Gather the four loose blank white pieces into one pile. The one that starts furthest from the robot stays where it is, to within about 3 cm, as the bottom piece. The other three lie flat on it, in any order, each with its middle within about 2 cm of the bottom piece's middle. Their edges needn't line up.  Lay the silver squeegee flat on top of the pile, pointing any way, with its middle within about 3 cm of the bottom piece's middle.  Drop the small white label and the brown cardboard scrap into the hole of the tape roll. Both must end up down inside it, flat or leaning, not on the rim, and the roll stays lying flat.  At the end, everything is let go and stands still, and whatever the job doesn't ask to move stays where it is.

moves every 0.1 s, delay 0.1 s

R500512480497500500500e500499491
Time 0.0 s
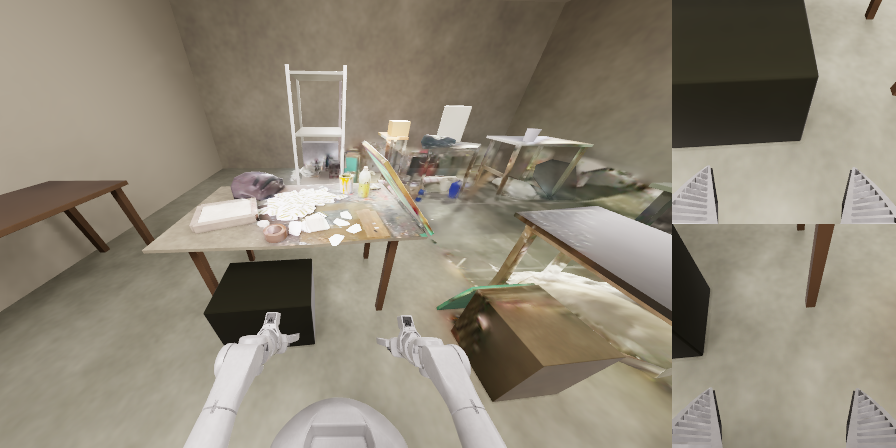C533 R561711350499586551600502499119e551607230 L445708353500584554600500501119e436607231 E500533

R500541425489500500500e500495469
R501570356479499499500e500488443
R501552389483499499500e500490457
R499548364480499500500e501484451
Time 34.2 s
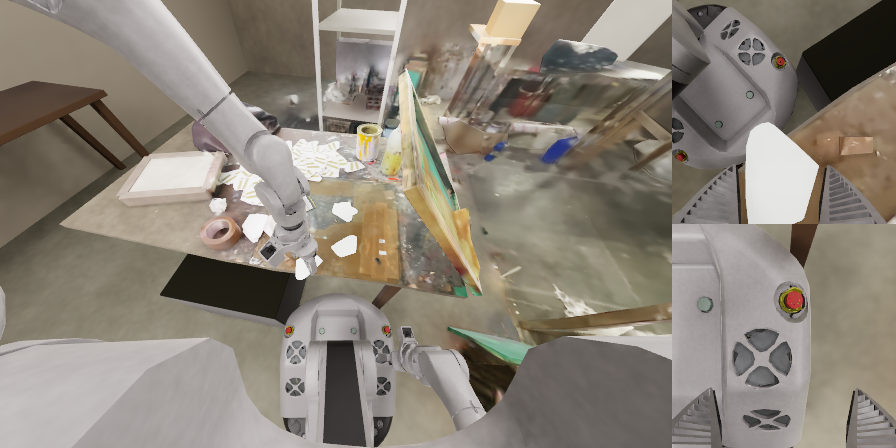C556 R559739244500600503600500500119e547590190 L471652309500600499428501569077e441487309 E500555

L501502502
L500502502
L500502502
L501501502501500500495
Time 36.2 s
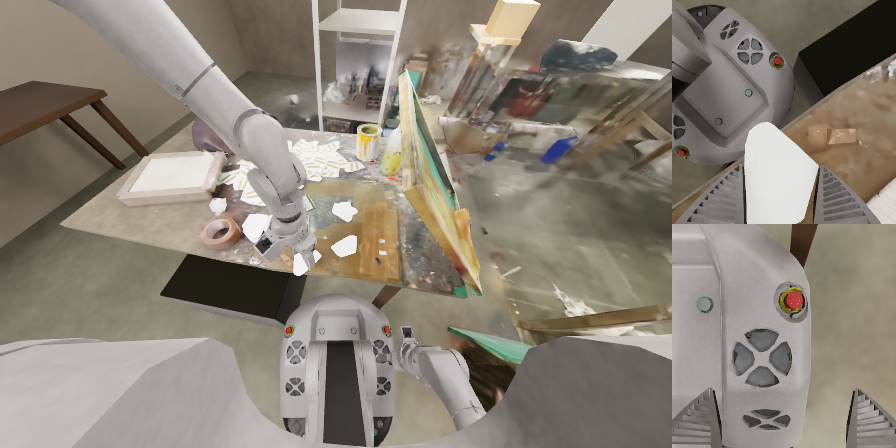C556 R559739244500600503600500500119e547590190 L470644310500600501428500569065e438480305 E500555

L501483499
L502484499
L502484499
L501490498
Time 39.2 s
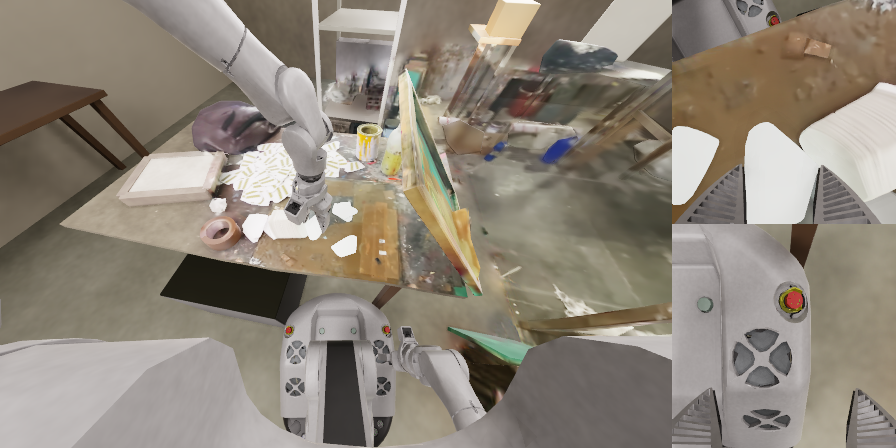C556 R559739244500600503600500500119e547590190 L479638341495599510411492544065e444484307 E500555

L522514543501482500500e519534515
L524515537500482499500e519535513
L524515530499483498500e518535511
L525515524498483498500e517534509
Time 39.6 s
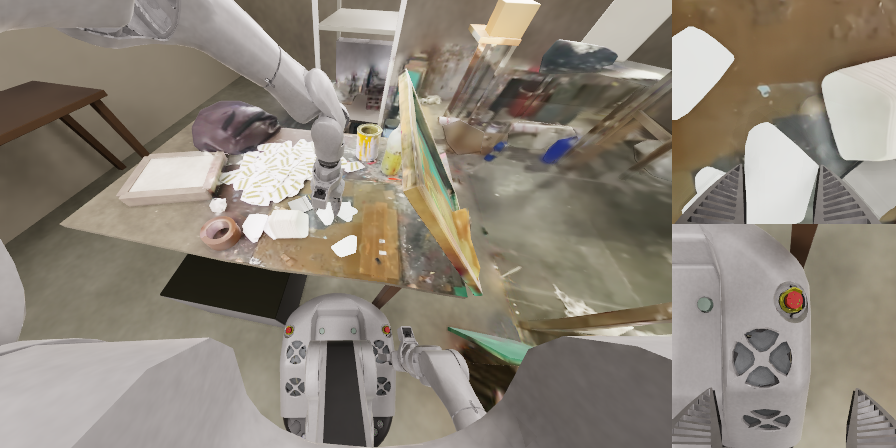C556 R559739244500600503600500500119e547590190 L489642357494599510402492520065e451496312 E500555

L524514518497484498500e517533507
L522513513497485497500e515530505
L519512509496486497500e513527503
L517510506496488497500e512524502
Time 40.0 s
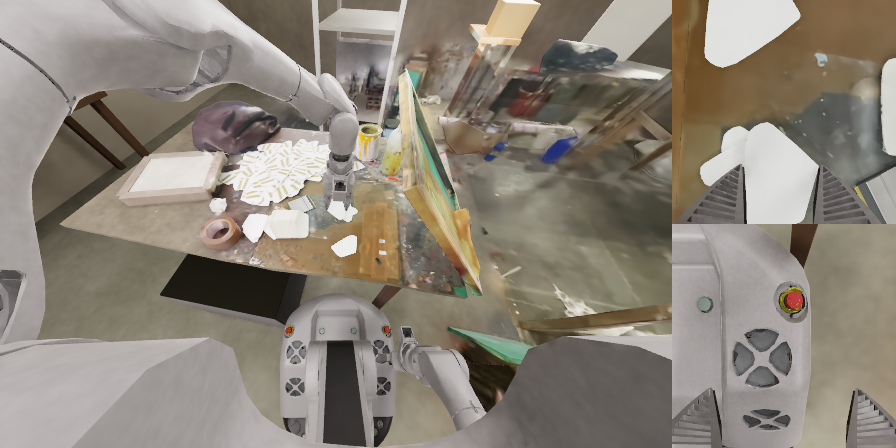C556 R559739244500600503600500500119e547590190 L498646365497600505400497498065e457508315 E500555

L514510502497491497500e510520501
L510508501498493498500e507514500
L506505502499495500500e505510500
L502503501e503506500
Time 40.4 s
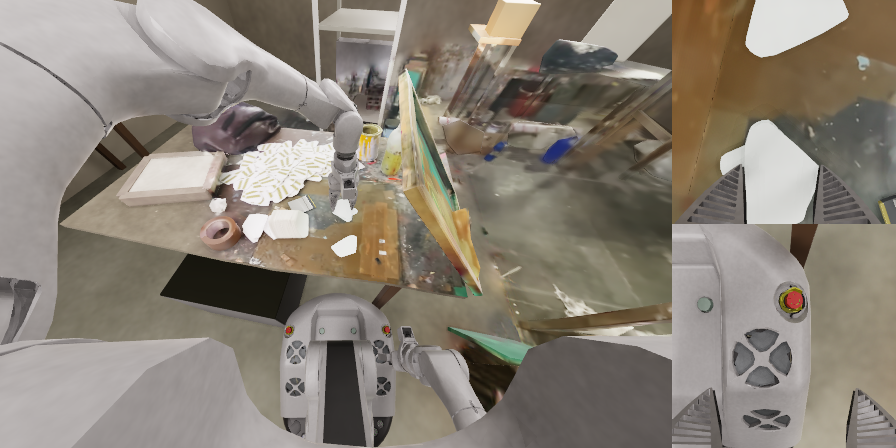C556 R559739244500600503600500500119e547590190 L504648366500600501401500486065e460514315 E500555

L500502500
hold
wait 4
L499504500
L499507500
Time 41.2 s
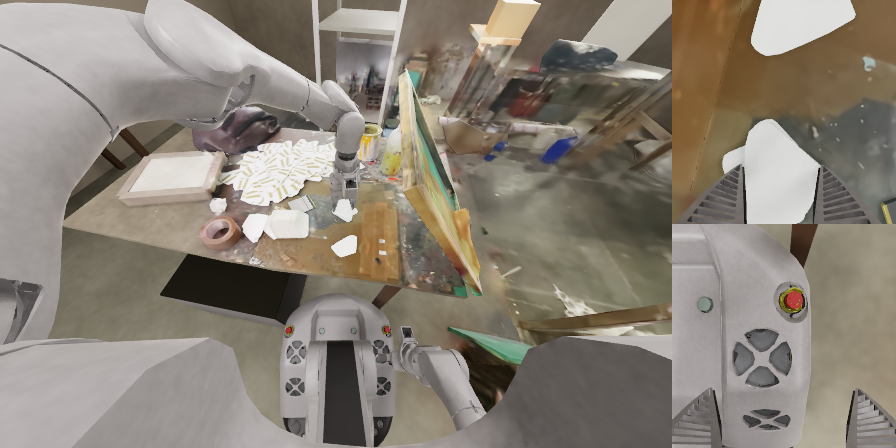C556 R559739244500600503600500500119e547590190 L504649366500600501401500485065e460515315 E500555

L499508500
L499505501
L499503501500501500514
L499501501500501500512
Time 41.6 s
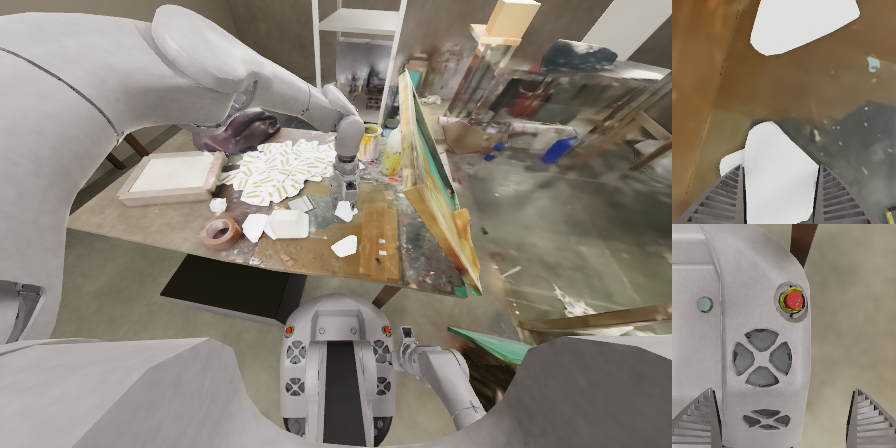C556 R559739244500600503600500500119e547590190 L504651366500600500401500484067e461517315 E500555

L499501500500501500509
hold
hold
hold
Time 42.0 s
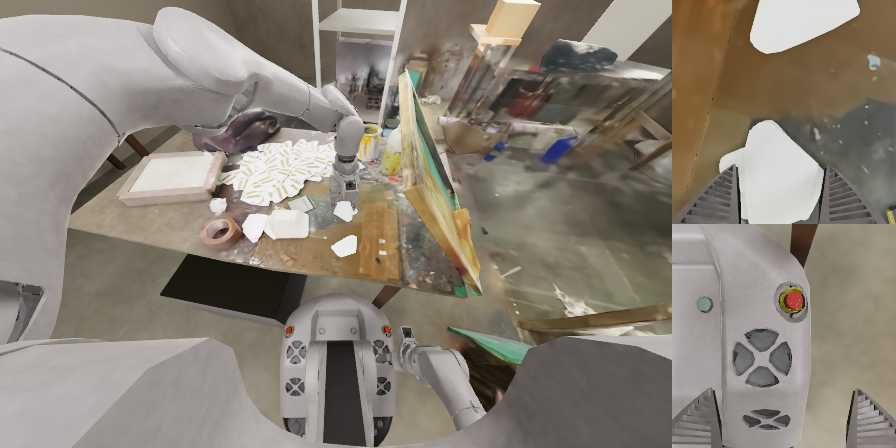C556 R559739244500600503600500500119e547590190 L504651366500600500401500484077e461517315 E500555

L499494500
L500488500
L500484501
L502483501
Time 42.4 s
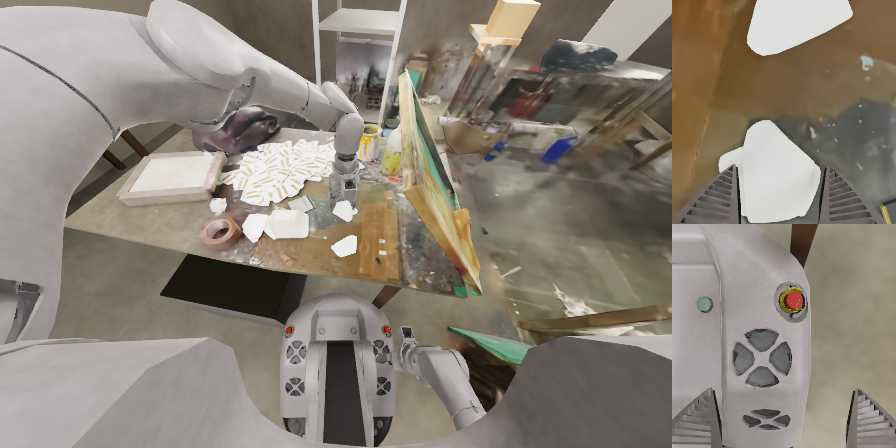C556 R559739244500600503600500500119e547590190 L504649366500600500401500485077e460515315 E500555

L501489501
L501494501
L501498500
L502498501
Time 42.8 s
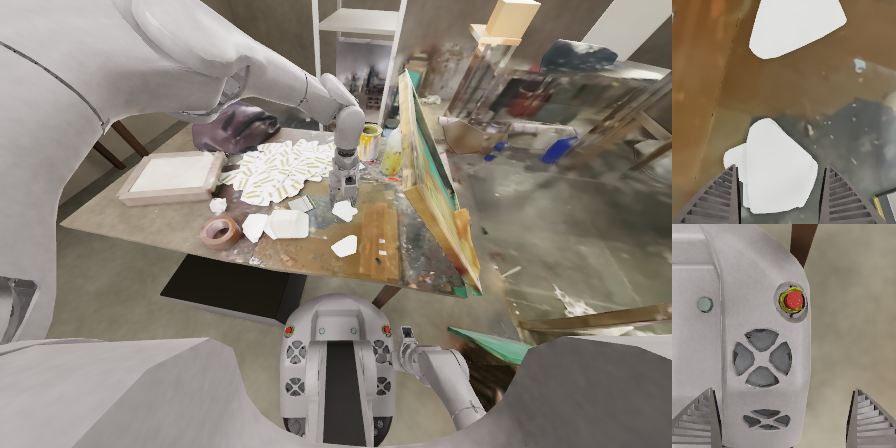C556 R559739244500600503600500500119e547590190 L504646366500600500401500486077e459513315 E500555

L502498501
L502498501
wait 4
L501501498500502500500e499499500
L503503493501508500500e498497500
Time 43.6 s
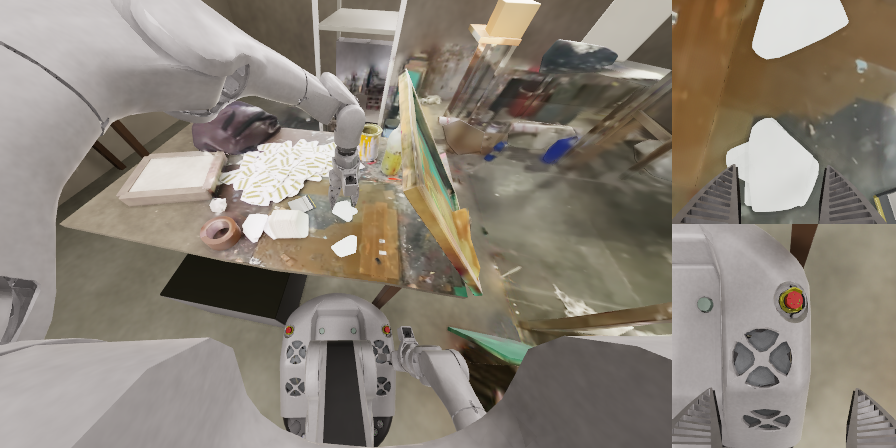C556 R559739244500600503600500500119e547590190 L504645366500600500401500485077e459512315 E500555

L505505485502517500500e497494500
L509505475502524500500e496491500
L510505466501530500500e495490499
L509505458500534500500e495489499
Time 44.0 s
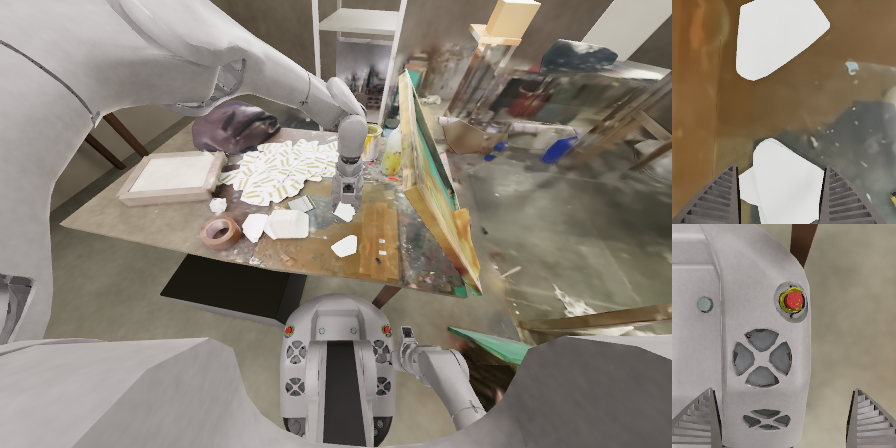C556 R559739244500600503600500500119e547590190 L507647360500600504401500510077e458510315 E500555

L506505451499536501500e494488499
L503503448499537501500e494487499
L498502447498536501500e494487498
L493500451497533501500e494488498
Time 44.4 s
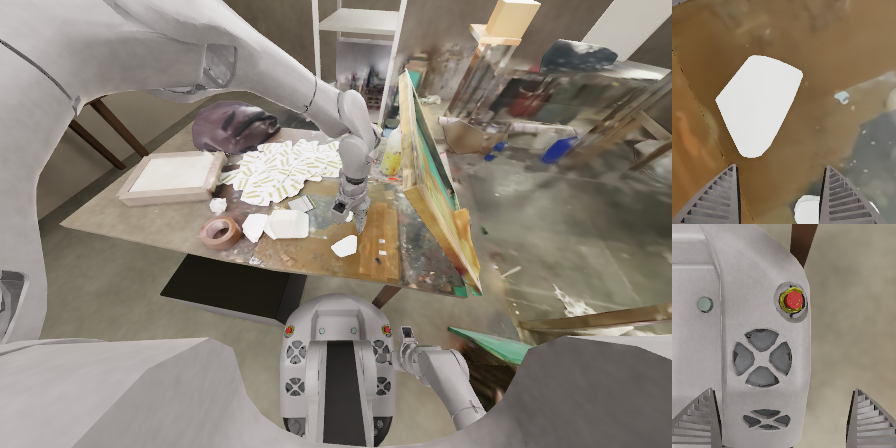C556 R559739244500600503600500500119e547590190 L509649342501600503418499557077e456505314 E500555

L491499459497528501500e495490498
L490499469498521502500e496492499
L492499481499513501500e497495499
L495500491499506501500e498498500
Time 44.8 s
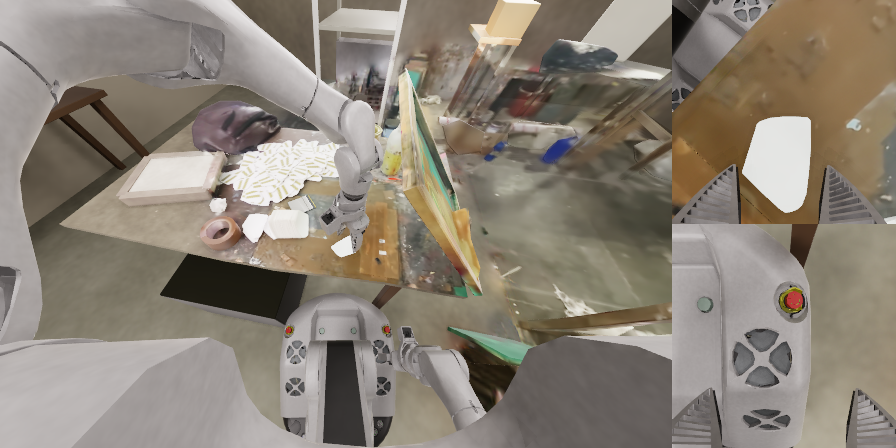C556 R559739244500600503600500500119e547590190 L507648327501600500442500582077e455502314 E500555

L496500498
L498501500
L498501499
L498501499
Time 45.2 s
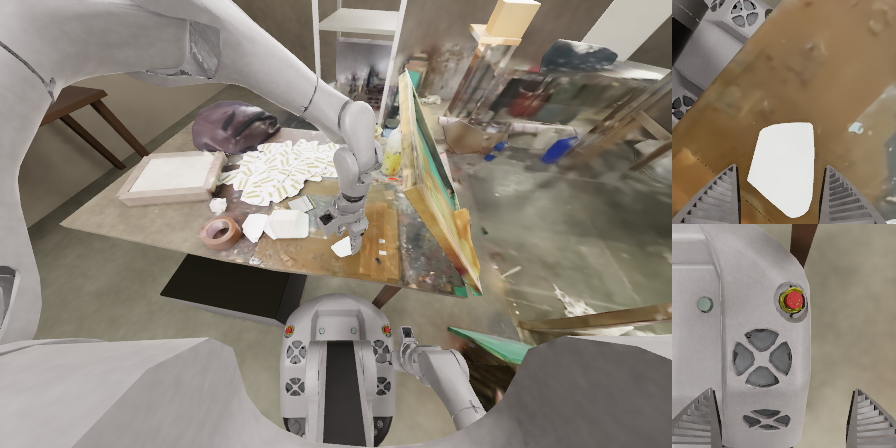C556 R559739244500600503600500500119e547590190 L506648326500600500445500583077e454501314 E500555

L498501499
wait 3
L500504500
L501507500
L501509499
